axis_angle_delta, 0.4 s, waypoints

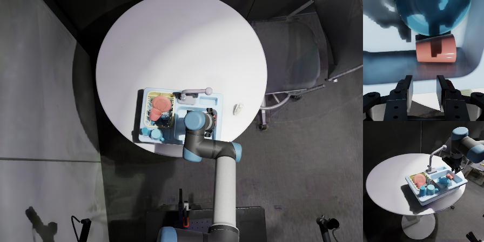R 599 -68 138, 8 -35 -93, 98 -12 13, 26. Camera 413 88 1475, 15 -1 -99, -5 -100 0

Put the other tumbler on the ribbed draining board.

position: 1.3 1.8 -2.4; rotation: -0.68 -0.26 0.69 18.4; gripper: 2.6
